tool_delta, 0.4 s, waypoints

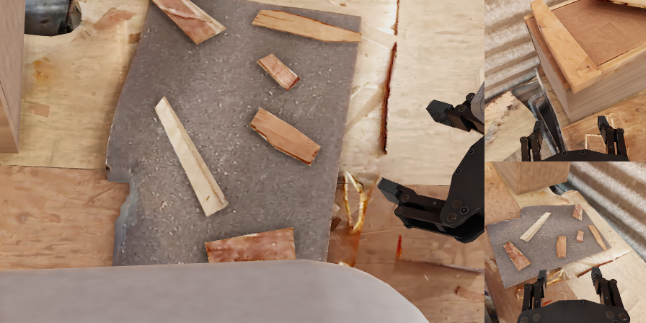R 127 731 440, -66 46 59, 54 -24 80, 59. L -453 657 468, 29 58 76, 94 -1 -35, 72. Camera 842, 0 86 51, 100 0 0

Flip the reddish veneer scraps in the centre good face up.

R499512489488495501501
